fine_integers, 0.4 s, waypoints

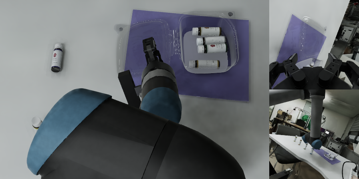R 733 -82 82, 79 0 -61, 58 33 74, 85. Camera 150 -34 1007, 48 0 -88, 1 -100 0
73254,-8230,8216,13424,18875,6507,8467

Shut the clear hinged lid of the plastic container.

76083,-7278,5701,13610,18514,6990,8483
